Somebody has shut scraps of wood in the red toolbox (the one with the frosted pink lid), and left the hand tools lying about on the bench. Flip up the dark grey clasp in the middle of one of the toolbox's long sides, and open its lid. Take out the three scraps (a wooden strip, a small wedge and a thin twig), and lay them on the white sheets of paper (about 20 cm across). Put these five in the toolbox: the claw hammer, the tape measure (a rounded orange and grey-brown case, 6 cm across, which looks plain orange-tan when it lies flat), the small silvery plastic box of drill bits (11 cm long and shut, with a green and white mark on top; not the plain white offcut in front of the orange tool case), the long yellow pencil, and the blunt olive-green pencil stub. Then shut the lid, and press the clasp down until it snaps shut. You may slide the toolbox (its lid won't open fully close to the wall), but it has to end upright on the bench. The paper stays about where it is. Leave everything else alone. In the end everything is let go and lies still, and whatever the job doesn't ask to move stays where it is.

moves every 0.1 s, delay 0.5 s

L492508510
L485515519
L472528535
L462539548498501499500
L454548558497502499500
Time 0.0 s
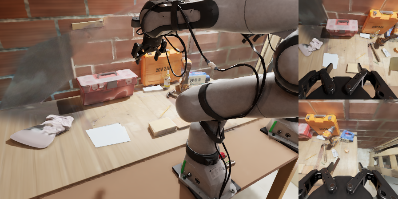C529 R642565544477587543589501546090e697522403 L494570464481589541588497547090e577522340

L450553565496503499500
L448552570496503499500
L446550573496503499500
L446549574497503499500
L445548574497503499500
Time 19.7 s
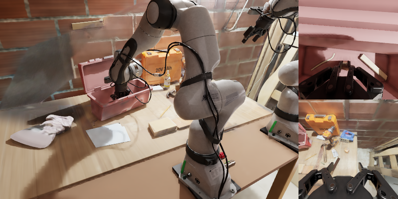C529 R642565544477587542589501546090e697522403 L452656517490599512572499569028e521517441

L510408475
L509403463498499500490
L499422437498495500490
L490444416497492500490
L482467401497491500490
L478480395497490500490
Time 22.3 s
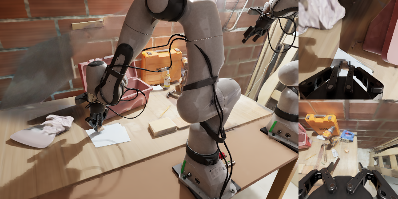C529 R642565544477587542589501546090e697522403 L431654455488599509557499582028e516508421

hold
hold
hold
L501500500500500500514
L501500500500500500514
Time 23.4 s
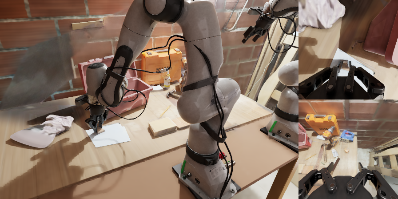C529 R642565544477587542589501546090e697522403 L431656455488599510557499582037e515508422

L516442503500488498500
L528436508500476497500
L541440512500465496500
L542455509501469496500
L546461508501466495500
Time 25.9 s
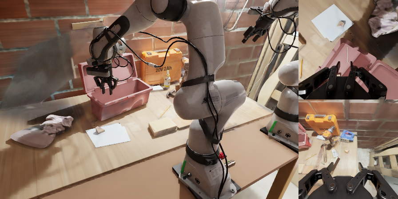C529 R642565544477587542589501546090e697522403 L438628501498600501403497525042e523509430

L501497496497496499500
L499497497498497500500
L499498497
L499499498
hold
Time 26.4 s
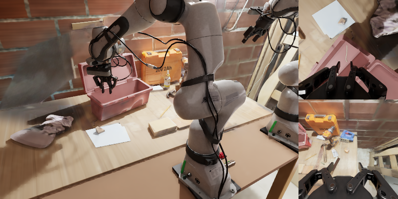C529 R642565544477587542589501546090e697522403 L437627503498600502402498519042e522511433

hold
hold
L499501499
L498501499
L498500499
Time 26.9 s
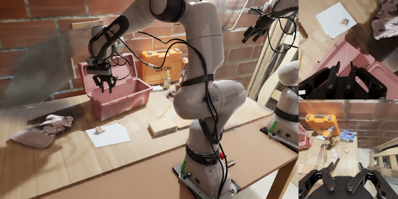C529 R642565544477587542589501546090e697522403 L437626502499600500401499516042e522511433

hold
hold
hold
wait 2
L499515500500498500500
L498530500500497499500
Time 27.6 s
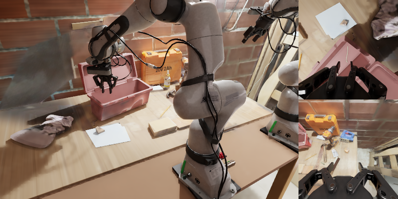C529 R642565544477587542589501546090e697522403 L437627502499600500401499516042e522511433

L497547500500496500500
L497558502501496500500
L499558503502497499500
L502554504503498498500
L503542504504499498500
L502531505504499498500
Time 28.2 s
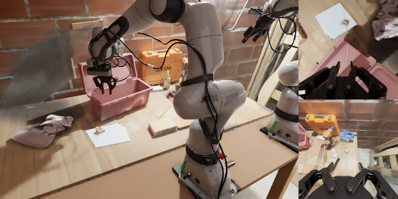C529 R642565544477587542589501546090e697522403 L437630501499600498401499515042e522512435

L502521505505500499500
L502515506505500499500
L502512506505501498500
L503511505505501498500
L502509505505501498500
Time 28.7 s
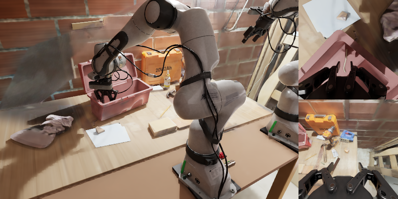C529 R642565544477587542589501546090e697522403 L436649501498600495401499512042e518520442

L502508505505501498500
L502507505505501498500
L502507505505501498500
L502506505505501499500
L501505505505501499500
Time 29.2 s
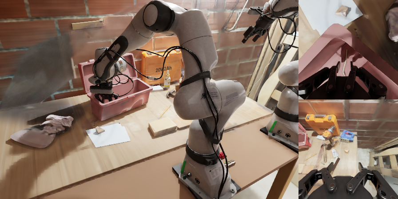C529 R642565544477587542589501546090e697522403 L436654501498600495401498511042e517522444

L502504505505501499500
L503503505504501498500
L503503505504501498500
L503503505504501498500
L502502503504501498500
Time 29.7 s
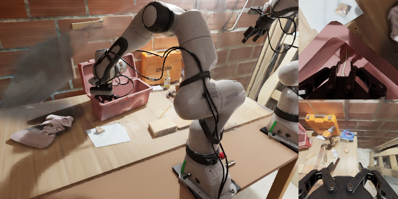C529 R642565544477587542589501546090e697522403 L436656501498600495401498511042e516523445

L501502501
hold
hold
hold
L502499500
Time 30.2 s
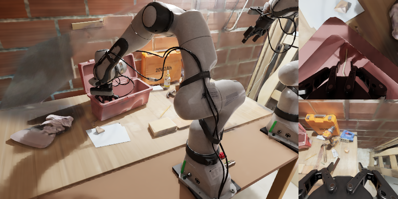C529 R642565544477587542589501546090e697522403 L436657502499600497401499511042e516523445

L502499500
L502499500
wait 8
L500499499
L500498498
L500498498
L500499498500500501474
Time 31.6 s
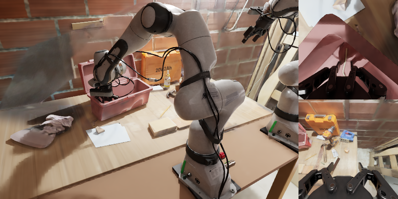C529 R642565544477587542589501546090e697522403 L436657502500600500401500512042e515523444

L500499499500500501474
L500499499500500500475
L500500499499500500490
hold
L500501499
L500502500
L500503500
L500504499
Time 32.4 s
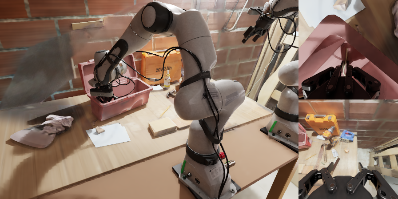C529 R642565544477587542589501546090e697522403 L436657502499600500401499512016e515523444

L499504499
L499504500
L499504500
L499504500
L499504500
L499503500
L498503501
L498503501
L498503501
L498502501
L498502501
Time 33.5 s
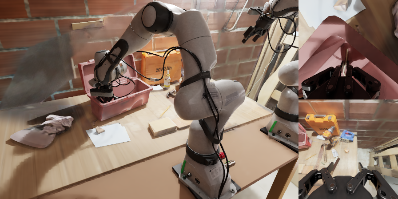C529 R642565544477587542589501546090e697522403 L437657502499600499401499512016e516523444

L498501501500500500485
L498500501500500500485
L498500501500500500485
L498500501500500500491
L498500501500500500491
L498500501500500500491
L498500501
L498500501
L498500501
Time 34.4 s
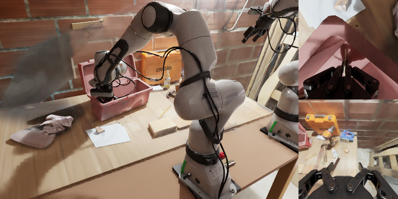C529 R642565544477587542589501546090e697522403 L437657502499600499401500512009e516523444

L498500501
L498500501
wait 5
L501485500
L501470500
L502445500
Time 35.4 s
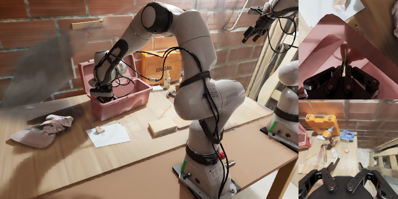C529 R642565544477587542589501546090e697522403 L436657502499600499401499512009e515523445

L503423498
L507407492
L510400487500502501491
L519415462500514501491
L526433440500526501491
L533470421501535500491
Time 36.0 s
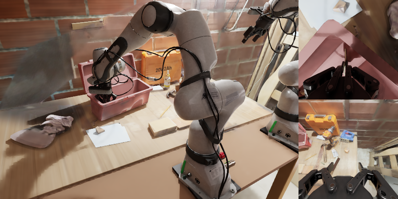C529 R642565544477587542589501546090e697522403 L435652503500600499401500512009e516521443

L539500409501540499491
L542524407502541499491
L541537410502541500491
L541542414503541500491
L540541418503542500491
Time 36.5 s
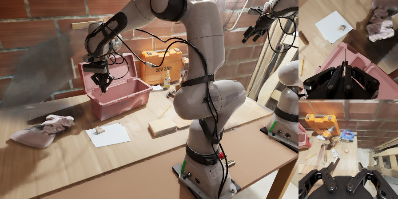C529 R642565544477587542589501546090e697522403 L435621495498600498404499526009e523509428

L537538426504540501491
L535536434504538501491
L529534454504528502491
L524534471504519502491
L518530488504512502491
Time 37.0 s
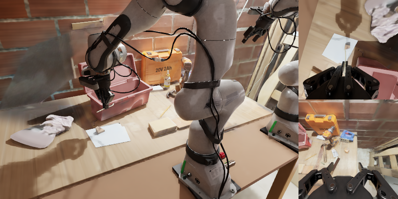C529 R642565544477587542589501546090e697522403 L443631461501600497427503569009e528500410

L513528498503507501491
L508525502502504501491
L505523504501503501491
L505519505501503502491
L504515506501503502491
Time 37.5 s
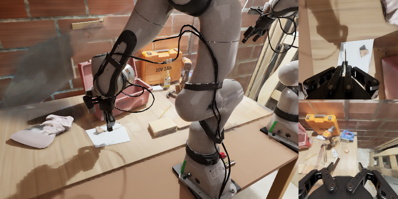C529 R642565544477587542589501546090e697522403 L451646439500600498456502590009e528499404

L503510505502502502491
L503507505502502501491
L503505505502502501491
L502505505502502501491
L501504505502502502491
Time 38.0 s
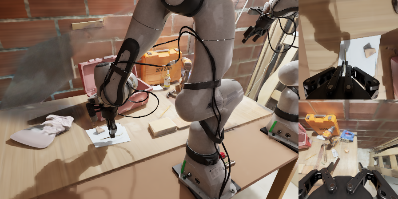C529 R642565544477587542589501546090e697522403 L453654438501600498459502591009e525501410

L501503504502502502491
L501502504502502502491
L502501504502502501491
L502500504502501501491
L502500504502501501491
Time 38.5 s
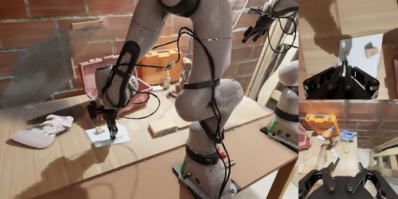C529 R642565544477587542589501546090e697522403 L453657438501600498459502591009e523502413

L502500504
L502500502
L503501500
L503501499
L503501498
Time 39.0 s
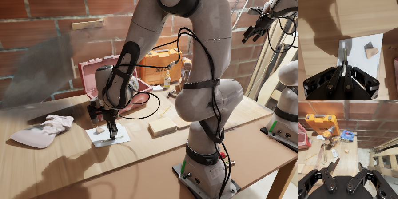C529 R642565544477587542589501546090e697522403 L453657438500600499459501591009e523502413

L503500499
hold
hold
hold
hold
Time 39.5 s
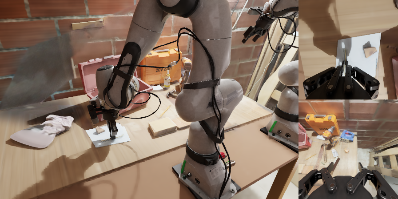C529 R642565544477587543589501546090e697522403 L453657439500600500460500592009e523502413

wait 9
L500499500500500500514
L501499500500500500514
L501500500500500500514
L501500499500500500506
L501490499
L501481500
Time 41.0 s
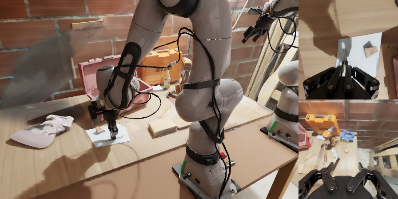C529 R642565544477587543589501546090e697522403 L453657439500600500460500592009e523502413

L501465500
L503453500
L517456511500513499500
L530464522501528499500
L544479534500542499500
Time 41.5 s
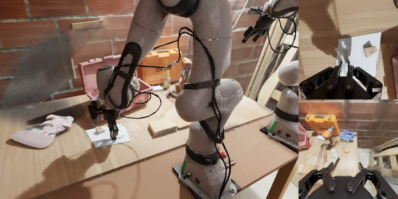C529 R642565544477587543589501546090e697522403 L453657439499600500460500592023e524501412

L553491541499550499500
L556498544498555499500
L554501544498557500500
L551500543498557500500
L549499543498557501500
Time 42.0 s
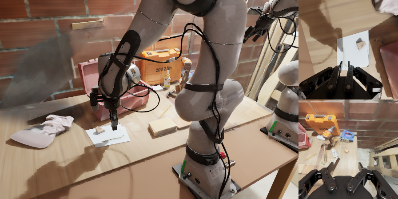C529 R642565544477587543589501546090e697522403 L457643444499600501475499597023e531498400

L548499544498557501505
L548498544498558501505
L548499545498558501506
L548499546498557501500
L546499548498557501500
